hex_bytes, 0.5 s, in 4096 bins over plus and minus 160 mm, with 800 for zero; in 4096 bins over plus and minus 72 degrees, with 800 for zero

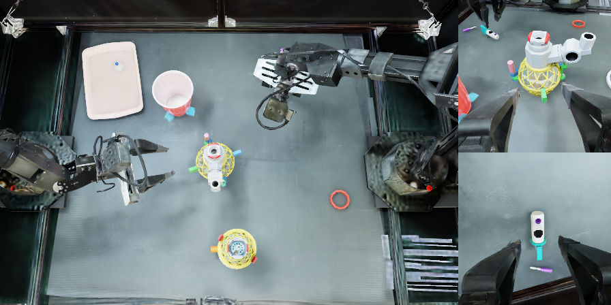R 141 870 421, -1 99 15, -95 -6 32, 40. L -131 794 200, 90 36 25, 28 -1 -96, 44. Camera 934, 1 96 27, 100 -1 0

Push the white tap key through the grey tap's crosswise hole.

80581395880080080057480080080080080080041A
